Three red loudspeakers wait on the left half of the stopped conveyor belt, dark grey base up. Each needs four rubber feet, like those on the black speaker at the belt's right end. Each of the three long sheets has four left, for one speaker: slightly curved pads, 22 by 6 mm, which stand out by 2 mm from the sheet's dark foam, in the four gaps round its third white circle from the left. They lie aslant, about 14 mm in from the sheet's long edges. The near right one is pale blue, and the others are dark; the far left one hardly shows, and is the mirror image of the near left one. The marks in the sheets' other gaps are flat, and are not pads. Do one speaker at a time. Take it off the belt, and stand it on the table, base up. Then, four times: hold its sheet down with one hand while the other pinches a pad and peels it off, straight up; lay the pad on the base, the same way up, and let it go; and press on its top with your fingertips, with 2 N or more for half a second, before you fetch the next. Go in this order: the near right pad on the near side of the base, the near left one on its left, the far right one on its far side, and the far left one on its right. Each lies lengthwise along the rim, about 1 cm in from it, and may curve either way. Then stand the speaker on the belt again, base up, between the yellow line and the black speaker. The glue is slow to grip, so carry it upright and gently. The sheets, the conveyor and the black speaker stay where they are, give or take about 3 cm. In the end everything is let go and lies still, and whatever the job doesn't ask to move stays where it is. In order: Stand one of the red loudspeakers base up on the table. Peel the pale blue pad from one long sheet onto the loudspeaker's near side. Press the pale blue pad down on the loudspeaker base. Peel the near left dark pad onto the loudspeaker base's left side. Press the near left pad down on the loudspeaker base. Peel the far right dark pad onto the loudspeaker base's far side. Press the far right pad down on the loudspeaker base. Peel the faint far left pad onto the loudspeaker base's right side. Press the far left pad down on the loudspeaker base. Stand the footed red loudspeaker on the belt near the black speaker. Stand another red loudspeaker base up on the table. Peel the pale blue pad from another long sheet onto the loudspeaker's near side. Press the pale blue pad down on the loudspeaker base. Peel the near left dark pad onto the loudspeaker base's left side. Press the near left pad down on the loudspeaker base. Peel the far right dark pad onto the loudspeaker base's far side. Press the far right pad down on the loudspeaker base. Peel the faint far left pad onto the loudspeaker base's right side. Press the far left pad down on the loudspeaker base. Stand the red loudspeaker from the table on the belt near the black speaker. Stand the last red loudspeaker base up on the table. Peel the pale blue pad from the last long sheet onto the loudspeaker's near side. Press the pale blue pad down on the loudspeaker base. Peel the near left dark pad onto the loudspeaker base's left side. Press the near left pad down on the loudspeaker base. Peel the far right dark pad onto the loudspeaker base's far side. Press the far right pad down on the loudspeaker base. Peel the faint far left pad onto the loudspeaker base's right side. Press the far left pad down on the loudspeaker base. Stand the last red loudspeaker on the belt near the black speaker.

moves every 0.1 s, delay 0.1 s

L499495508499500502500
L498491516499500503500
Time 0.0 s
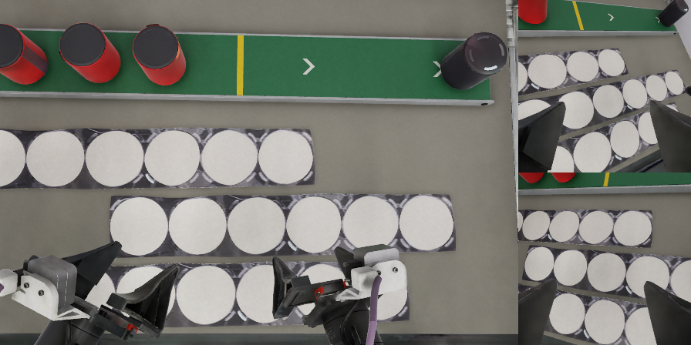C584 R525655240475547584595527514091 L471646240544534583586457472091

L496494530499500505500
L495497538499501506500
L496501538500502506500
L498502539501504505500
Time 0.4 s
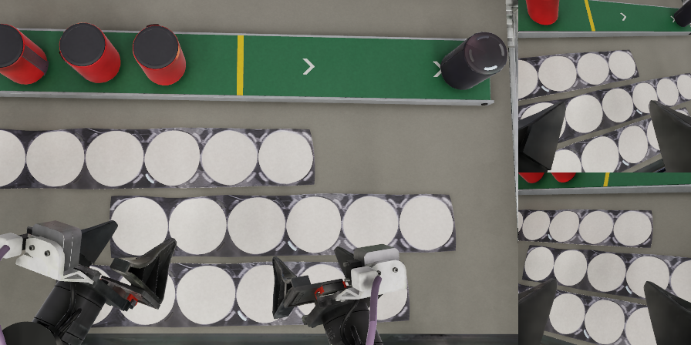C584 R525655240475547584595527514091 L469649250539542582589461477091

L500499540503505505500
L499496544505505504500
L501491534506504502500
L501493535506504503500
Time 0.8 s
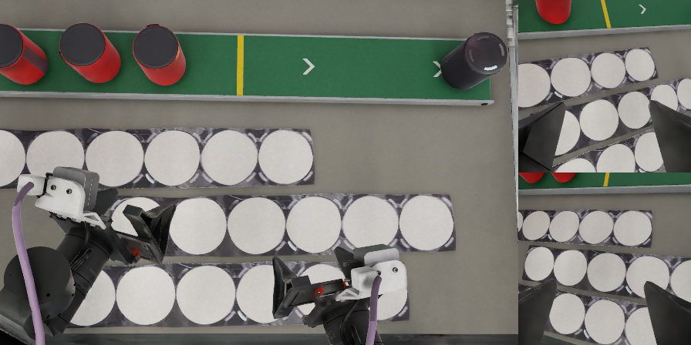C584 R525655240475547584595527514091 L468656261536550579592467479091

L500493537506504503500
L499496546506503504500
L498495537505502503500
L499497536505503504500
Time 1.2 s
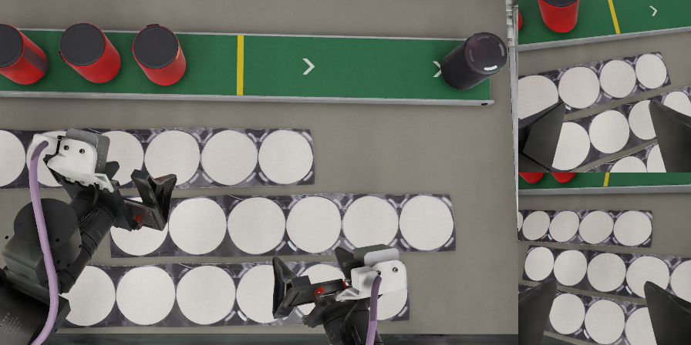C584 R525655240475547584595527514091 L467661271535553577593471478091

L498496538506503504500
L497498546506503505500
L497498538505502504500
L497499537505502504500
